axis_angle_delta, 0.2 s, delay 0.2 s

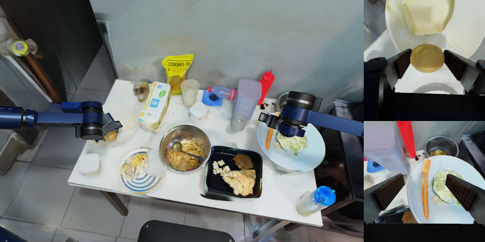R 575 -279 196, 64 -18 -75, -27 -96 1, 74. L 482 390 69, 26 17 -95, 72 -69 8, 58. Camera 17 -1 931, 56 9 -82, 16 -99 0

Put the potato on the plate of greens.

right rotation: -0.73 -0.44 0.53 0.1; gripper: 7.5
left position: -1.2 -6.8 2.5; rotation: -0.95 -0.23 0.22 21.1; gripper: 5.3
